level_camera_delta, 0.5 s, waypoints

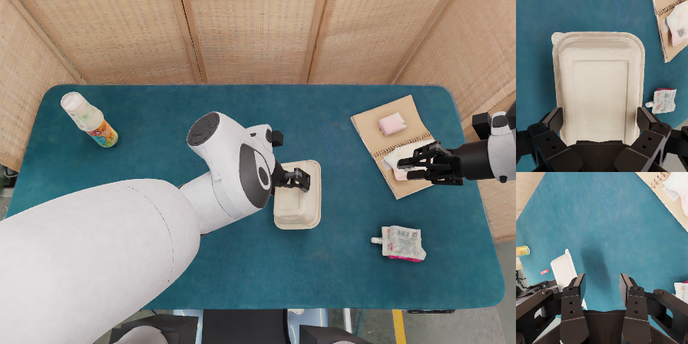R 348 636 251, -62 77 16, 70 64 -32, 40. L 81 718 230, 51 86 -4, 85 -52 -7, 85. Camera 864, 1 93 36, 100 -1 0

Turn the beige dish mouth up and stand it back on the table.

R384501563520482560501 L478473565495501432499
